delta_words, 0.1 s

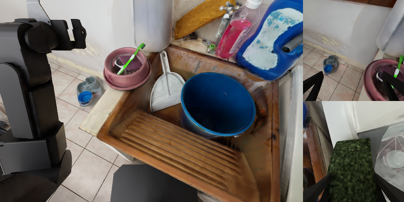R 531 372 155, 44 79 44, 73 -3 -68, 65. L -247 243 368, 0 48 88, 100 1 0, 100. Base. Camera 742, 0 87 49, 100 0 0

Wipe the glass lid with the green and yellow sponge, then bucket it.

R left 13 up 4 away 9 tipnear 1 ccw 3 close 26 L close 1 B500500500
